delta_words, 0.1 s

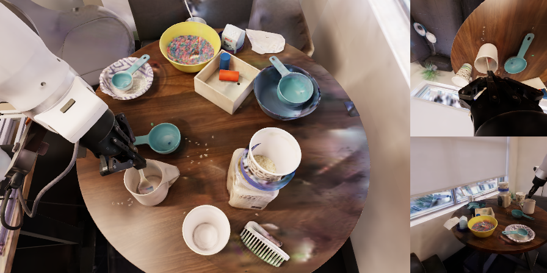R -124 478 187, 41 90 -14, -7 19 98, 3. Camera 619, 1 89 46, 100 -1 0

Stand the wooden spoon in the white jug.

R down 12 near 1 tipnear 1 tipright 1 close 3
